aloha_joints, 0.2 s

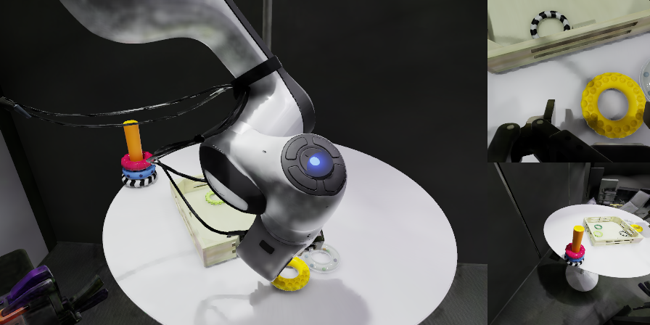R joints -11 28 -16 -122 65 137 49, 543 -185 75, 33 40 -85, 80 -60 2, 88. Camera 183 -484 522, 60 64 -47, 73 -68 0
[-0.192, 0.491, -0.283, -2.137, 1.131, 2.384, 0.847, 1.00]

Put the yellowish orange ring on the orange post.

[-0.236, 0.575, -0.284, -2.053, 1.130, 2.335, 0.851, 1.00]
